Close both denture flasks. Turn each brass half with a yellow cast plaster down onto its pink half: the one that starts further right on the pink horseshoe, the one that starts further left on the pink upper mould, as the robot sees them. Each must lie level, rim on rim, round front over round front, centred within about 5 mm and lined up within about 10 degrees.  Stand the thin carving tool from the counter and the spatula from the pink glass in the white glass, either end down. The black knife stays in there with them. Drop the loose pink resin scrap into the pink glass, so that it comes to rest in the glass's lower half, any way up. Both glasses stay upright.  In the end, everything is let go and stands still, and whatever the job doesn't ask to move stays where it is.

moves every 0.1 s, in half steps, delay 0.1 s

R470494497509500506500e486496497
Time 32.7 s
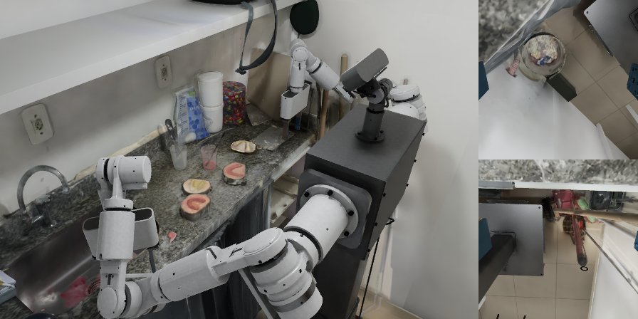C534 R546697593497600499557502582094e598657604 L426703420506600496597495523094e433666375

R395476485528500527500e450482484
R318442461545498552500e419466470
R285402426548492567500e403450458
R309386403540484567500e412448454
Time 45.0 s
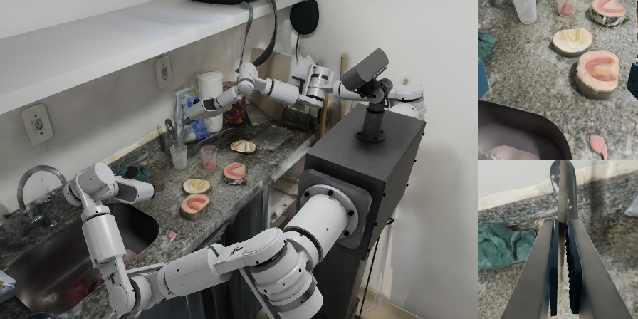C534 R437683589426559533556526579004e562651578 L423684494529553580594501465094e436671381

R474492514530490497496e486486482
R489496504510496500496e495494495
R498500500
hold
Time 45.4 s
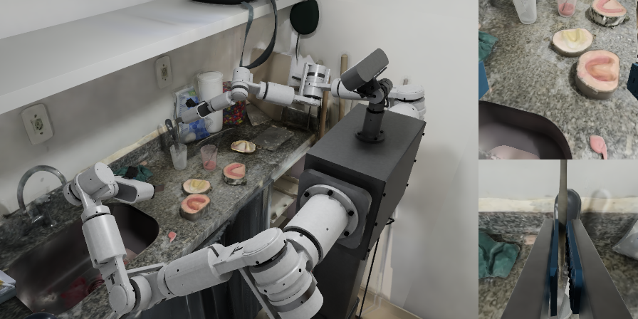C534 R432682592425553539551509586004e559649574 L423684494529553580594501465094e436671381

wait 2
R500544502e501522496
R503628503502500499496e509564490
R511646498e511572486
R507576496e508538494
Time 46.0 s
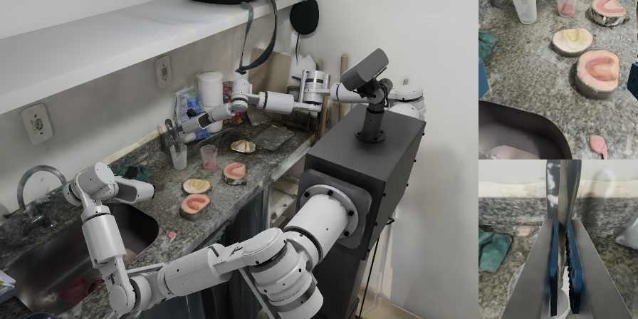C534 R433698593425553540551508586004e560654574 L423684494529553580594501465094e436671381

R502518499
hold
hold
hold
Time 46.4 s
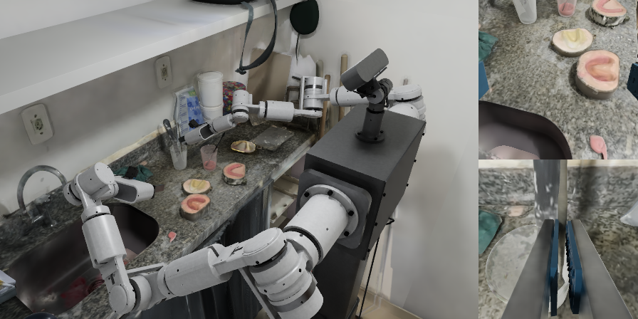C534 R433704592425554540551508586004e561659573 L423684494529553580594501465094e436671381

R500500500500500500538
R500500500500500500538
R500500500500500500529
R500500500500500500516
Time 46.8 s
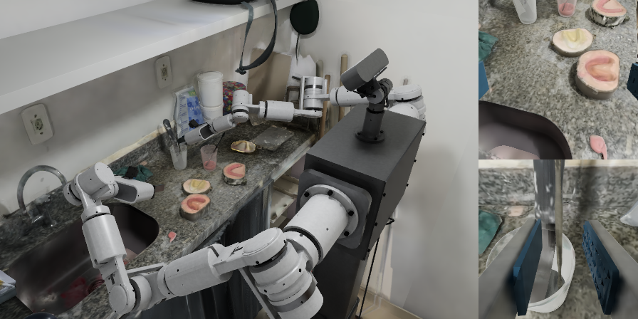C534 R433704592425554540551508586033e561659573 L423684494529553580594501465094e436671381

hold
hold
hold
R505492497e503498505
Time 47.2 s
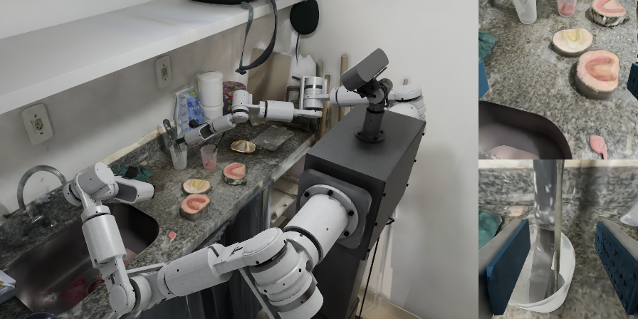C534 R433704592425554540551508586042e561659573 L423684494529553580594501465094e436671381

R517472488e512494519
R535454482e521490534
R548450479e526488539
R550458479e525488535
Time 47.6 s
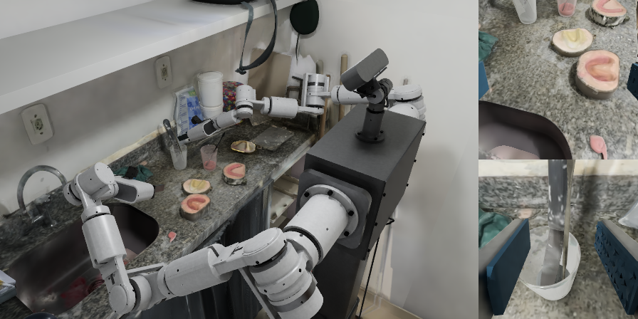C534 R438696588425553539550508586042e564657577 L423684494529553580594501465094e436671381

R537472484500498498500e517490523
R515492497e506496510
hold
hold
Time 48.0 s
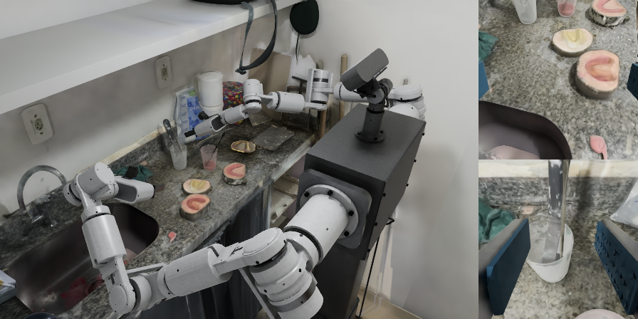C534 R444692586425554539550508586042e567656581 L423684494529553580594501465094e436671381

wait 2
R502506490498502501500e499508496
R514520468493506504500e503532488
R526532444486508509500e507562481
R538538433480514514500e515584473
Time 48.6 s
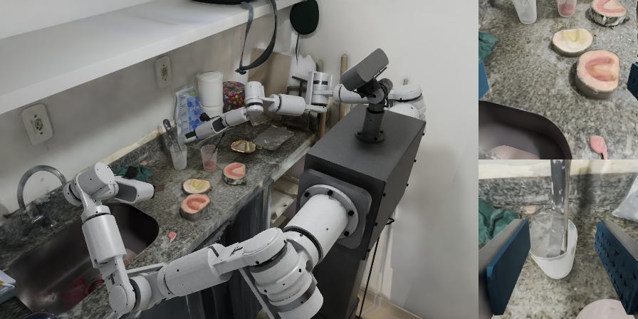C534 R446693582425553539552513584042e568660580 L423684494529553580594501465094e436671381

R550532436475520519500e521594464
R558524448473524520500e528594459
R559512467475526521500e528582459
R551504483477524517500e526562467
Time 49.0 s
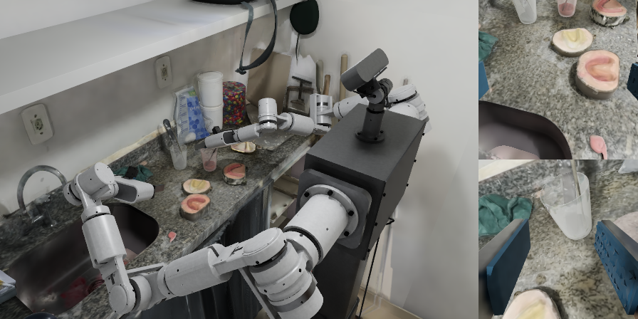C534 R457698570423549542561536571042e572678573 L423684494529553580594501465094e436671381

R532502493485514511500e517536479
R513504497495504505500e508516492
hold
hold
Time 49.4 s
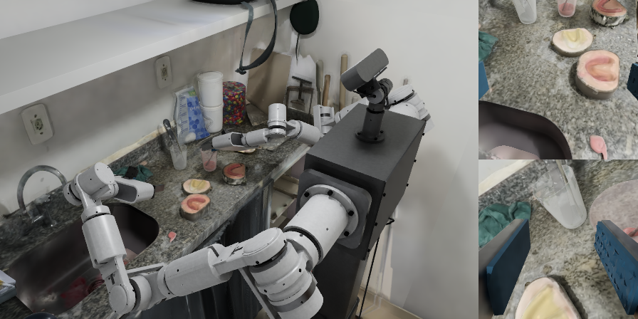C534 R463699568424548544564546561042e576686569 L423684494529553580594501465094e436671381

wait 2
R521500517502510500500e506504501
R569498555507526506500e526516512
R607492579511536513500e544524521
R590490564509530513500e537518517
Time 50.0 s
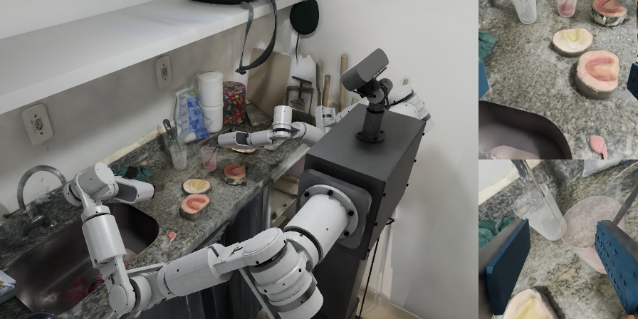C534 R472698575428543555570547554042e578688570 L423684494529553580594501465094e436671381

R539492526503514505500e515506508
R507498506
hold
hold
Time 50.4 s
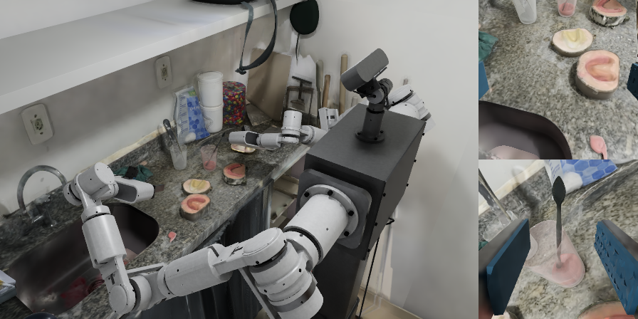C534 R481698581433540563573548548042e582690572 L423684494529553580594501465094e436671381

hold
R487504509e498500500
R464516531500504500500e489496495
R450524546500508500500e481492491
R461520536e483492492
R484508517e495496497
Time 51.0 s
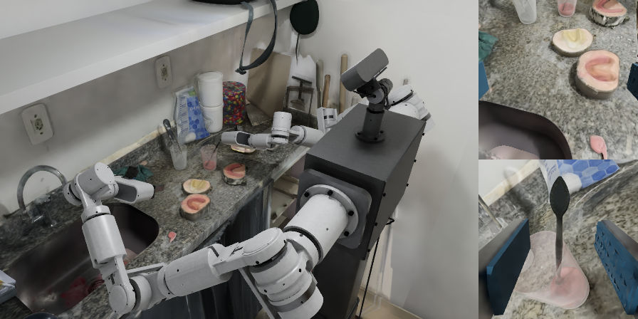C534 R474702588435540565575548545042e581689571 L423684494529553580594501465094e436671381

R497502503
hold
hold
hold
R500500500500500498460
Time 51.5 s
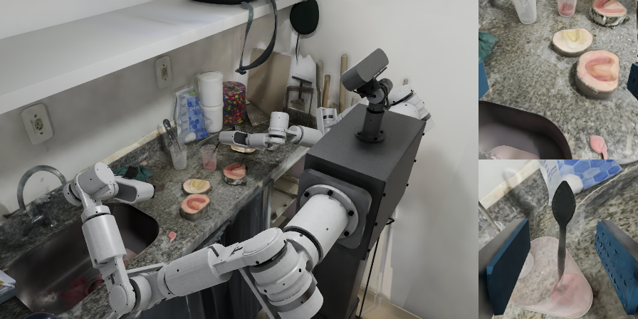C534 R473702589435540565575548545042e580689571 L423684494529553580594501465094e436671381

R500500500500500498460
R500498500500500500468
R500500500500500500482
R500500500500500500495
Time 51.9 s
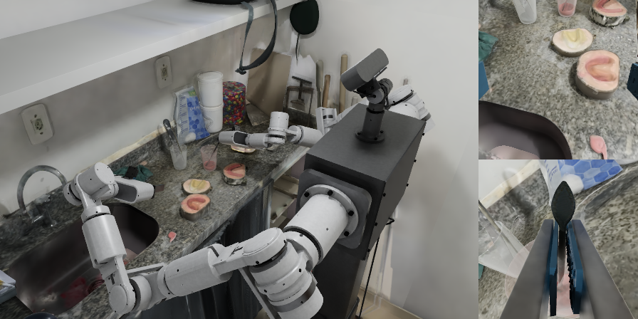C534 R472702589435540565575548545004e579688571 L423684494529553580594501465094e436671381

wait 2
R497446505e480476506
R497350505e446430518
R500334498e442418517
R501418494e472458506
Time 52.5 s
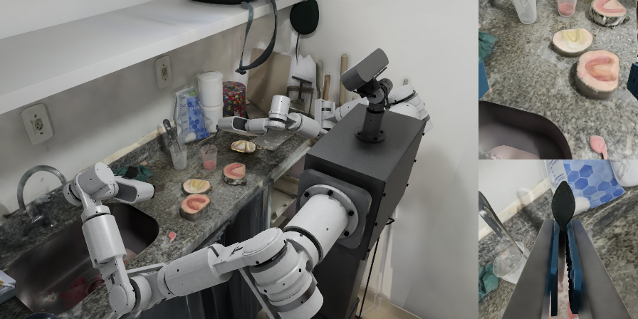C534 R472683590436540565575548545004e574682573 L423684494529553580594501465094e436671381

R501482496
hold
hold
hold
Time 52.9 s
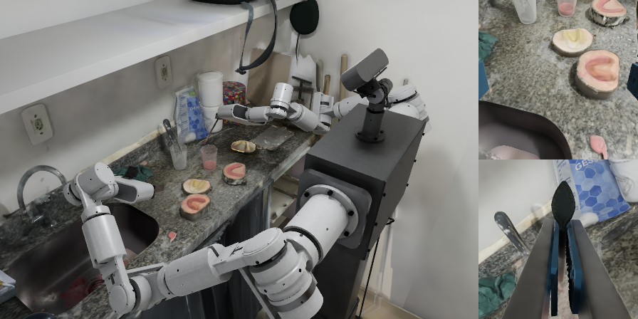C534 R472675589435539565575548545004e570676574 L423684494529553580594501465094e436671381

R493498503e497498497
R479494503505496495497e490494491
R460488505508494492497e479488485
R443482505511492488497e470480479
R429480504516488485497e464474471
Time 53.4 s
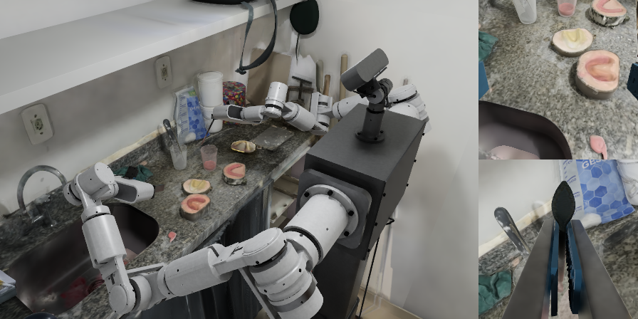C534 R466676590436540565576542550004e568675571 L423684494529553580594501465094e436671381

R419480501516484483497e461470466
R418482497517482481497e458466461
R420486491517482479497e459464457
R419494485518480477497e460462453
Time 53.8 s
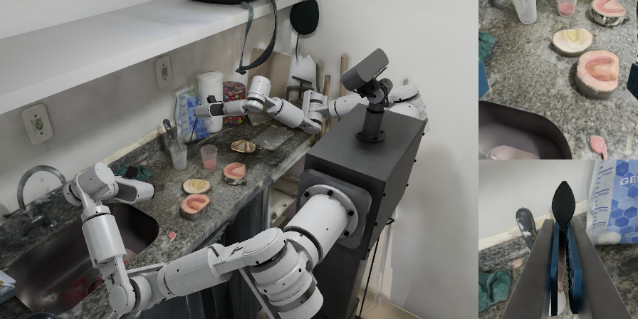C534 R450672591434541562574523563004e560669564 L423684494529553580594501465094e436671381

R425498478520478478497e464462454
R435502472517480481497e469464458
R445506471514482483497e474466463
R457506473512484484497e481472469
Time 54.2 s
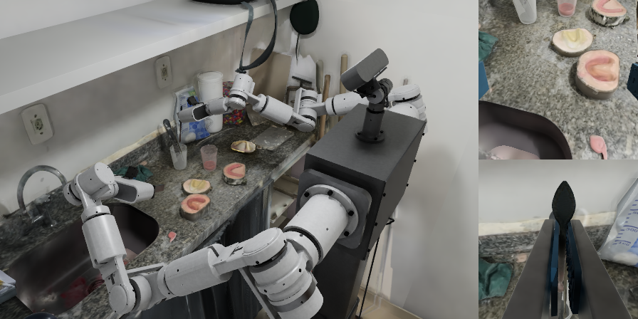C534 R434673586431544558565502576004e552661555 L423684494529553580594501465094e436671381

R468504478509486490497e487480476
R483506486505492495497e495492488
R494502492e497496493
hold
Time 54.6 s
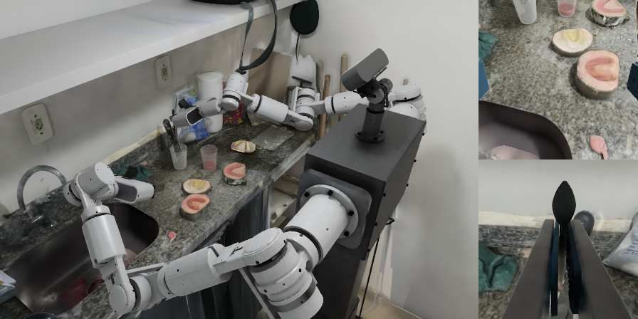C534 R429674583430546555559493581004e550657551 L423684494529553580594501465094e436671381

hold
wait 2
R496542499e503518495
R492624492e514554485
R495642486500498498497e516560483
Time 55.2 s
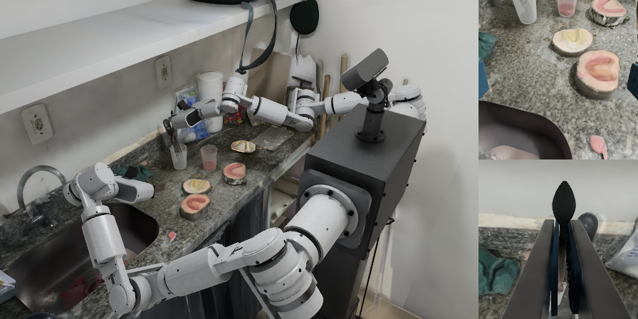C534 R427679583429544555559494581004e550659550 L423684494529553580594501465094e436671381

R500576490e510534492
R501512496
hold
hold
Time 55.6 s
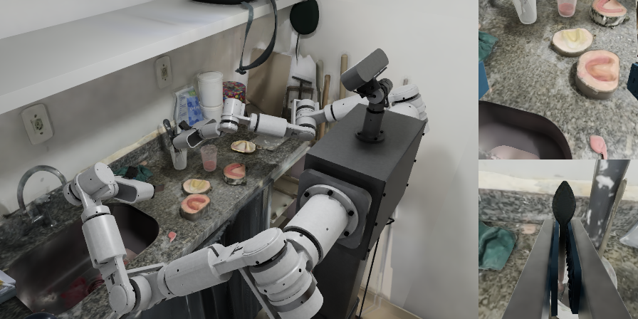C534 R428695581430546554558492581004e552666547 L423684494529553580594501465094e436671381

hold
hold
R500500500500500502539
R500500500500500502539
R500502502500500500529
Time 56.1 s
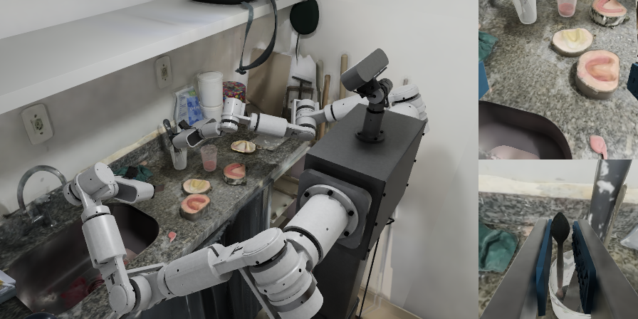C534 R427694581429545554558493581019e552666547 L423684494529553580594501465094e436671381

R500500500500500500516
hold
hold
hold
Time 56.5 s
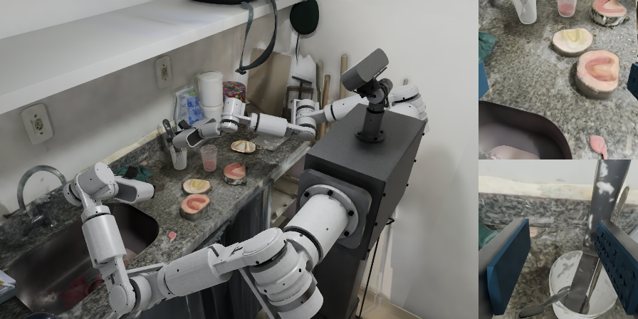C534 R427694581429545554558493581042e552666547 L423684494529553580594501465094e436671381

hold
hold
hold
R503492497e501502502
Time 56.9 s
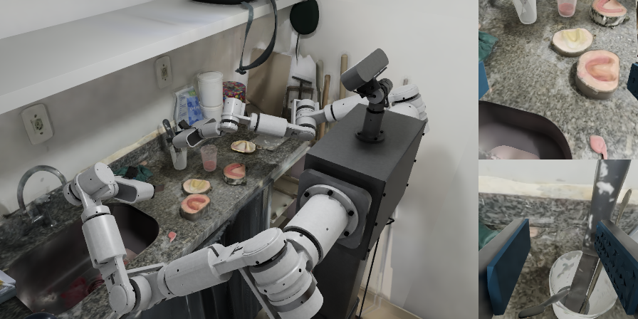C534 R427694581429545554558493581042e552666548 L423684494529553580594501465094e436671381

R518474486e507510506
R535460473e512518511
R545456467e512520509
R547464466500502498500e511518507
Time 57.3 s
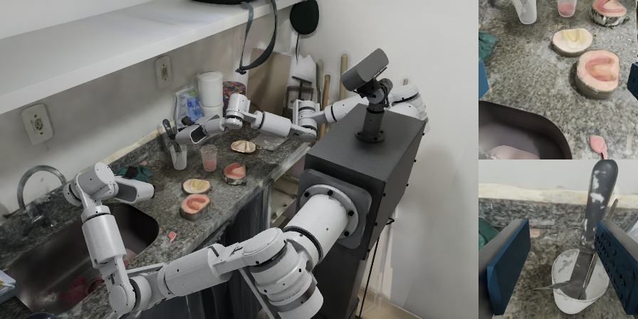C534 R432687576429545554558493581042e553668549 L423684494529553580594501465094e436671381

R532480477e505510503
R514494493e503504503
hold
hold
